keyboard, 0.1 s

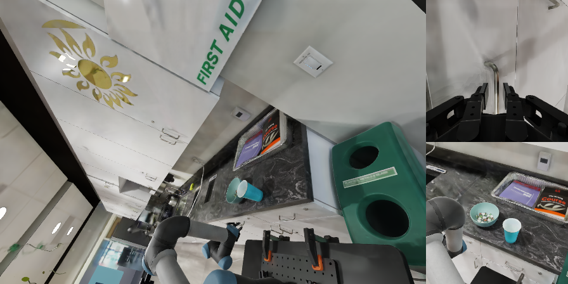R -862 680 796, 35 70 62, -34 71 -61, 22. Camera 767, -40 22 89, 48 88 0

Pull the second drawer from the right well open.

> f2 x9
